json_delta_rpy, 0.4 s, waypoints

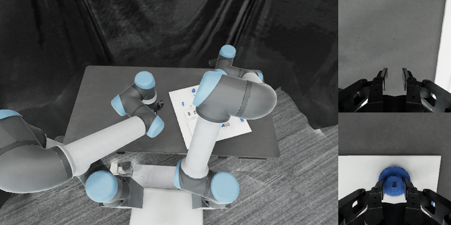R 618 -310 37, 0 0 -100, 27 -96 0, 31. L 372 71 138, 0 0 -100, 28 -96 0, 27. Camera -92 -42 1046, 46 2 -89, 1 -100 -2

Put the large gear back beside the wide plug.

{"right": {"grip": 0.53}, "left": {"position": {"x": 0.1, "y": 0.0, "z": 0.0}, "grip": 0.32}}
